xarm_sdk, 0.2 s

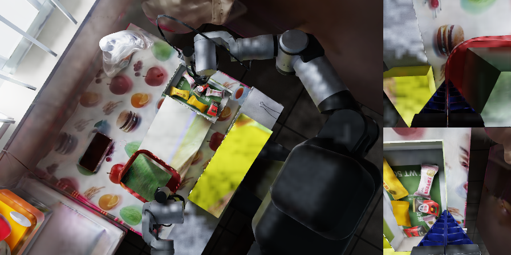R 425 -249 106, 0 0 -100, 0 -100 0, 2. L 304 230 113, -1 0 -100, 100 -7 -1, 4. Camera 330 31 1302, 4 -6 -100, -86 -51 0
right.set_servo_cartesian([425.4, -249.4, 105.6, 179.8, -0.1, 0.1])
right.set_gripper_position(20)
left.set_servo_cartesian([304.0, 230.2, 113.4, -179.6, 0.1, 85.7])
left.set_gripper_position(32)

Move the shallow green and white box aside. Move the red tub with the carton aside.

right.set_servo_cartesian([426.4, -305.5, 94.8, 179.8, -0.1, 0.5])
right.set_gripper_position(0)
left.set_servo_cartesian([305.6, 291.6, 104.9, -179.8, 0.2, 86.8])
left.set_gripper_position(0)
